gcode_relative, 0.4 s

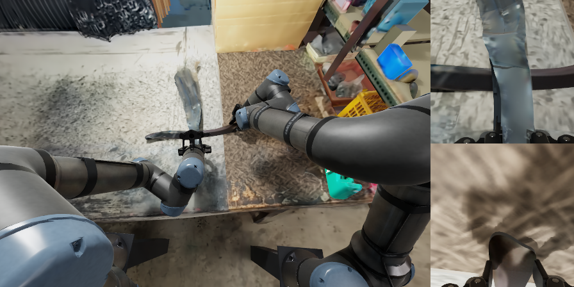R 578 -91 19, -17 47 -87, -94 -34 0, 46. L 446 75 52, 65 11 -75, 16 -99 0, 23. Camera 103 -35 761, 45 3 -89, 7 -100 0

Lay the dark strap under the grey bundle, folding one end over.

T1 G91 G1 X0.7 Y0.1 Z0.0 A0.0 B0.0 C0.0 S5.2
T2 G91 G1 X-5.8 Y1.1 Z-18.5 A0.0 B0.0 C0.0 S6.4
